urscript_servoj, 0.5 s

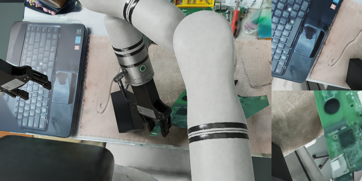R joints 90 103 -143 -43 -63 -114 260, 149 -89 179, -68 -19 -71, -21 -87 44, 31. L joints -41 -65 97 100 72 108 -254, 211 189 230, -26 -32 -91, 37 -90 21, 62. Camera 154 -196 861, 10 23 -97, 8 -97 -22
servoj([1.5716, 1.7955, -2.4898, -0.7551, -1.1035, -1.9960, 4.5341]) # right
rq_move(130) # right
servoj([-0.7212, -1.1305, 1.6884, 1.7470, 1.2576, 1.8788, -4.4251]) # left
rq_move(2) # left

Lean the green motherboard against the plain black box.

servoj([1.4427, 1.6830, -2.4587, -0.7674, -1.0377, -1.9097, 4.7546]) # right
rq_move(255) # right
rq_move(0) # left
